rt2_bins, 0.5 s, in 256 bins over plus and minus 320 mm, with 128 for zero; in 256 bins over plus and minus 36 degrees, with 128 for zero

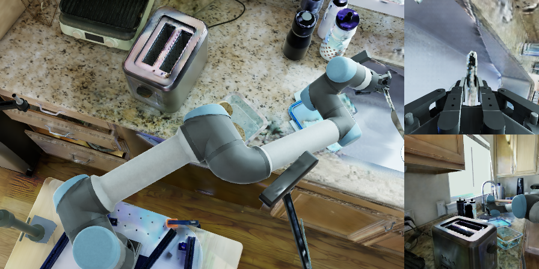R 792 -662 32, 32 -62 -71, 36 -61 70, 16. Camera -42 -302 1508, 32 10 -94, 31 -95 0

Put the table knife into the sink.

0 130 126 124 122 121 127 255
